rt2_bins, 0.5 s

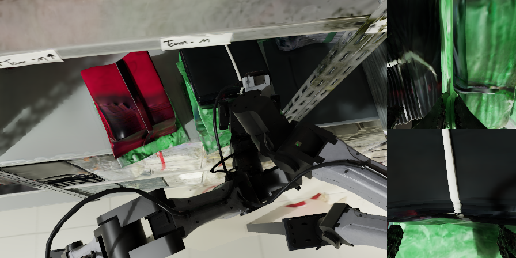R 319 -116 183, 75 9 -66, 5 -100 -7, 94. L 277 -109 121, 97 5 -24, -24 -5 -97, 10. Camera 54 33 824, 31 -4 -95, -13 -99 0

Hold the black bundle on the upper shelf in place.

0 131 127 131 128 128 128 0 116 125 130 128 128 128 255
